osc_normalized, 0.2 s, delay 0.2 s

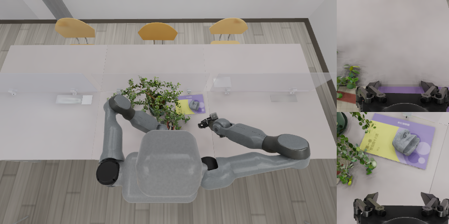R 352 -305 140, 35 14 -93, 37 -93 0, 89. L 242 -99 7, -2 -42 -91, -100 6 -1, 89. Camera 12 -38 1338, 33 0 -94, -1 -100 0

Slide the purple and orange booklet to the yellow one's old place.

[0.000, 0.000, 0.000, 0.000, 0.000, 0.000, -0.99, 0.001, 0.172, 0.001, 0.046, -0.005, -0.022, -1.00]
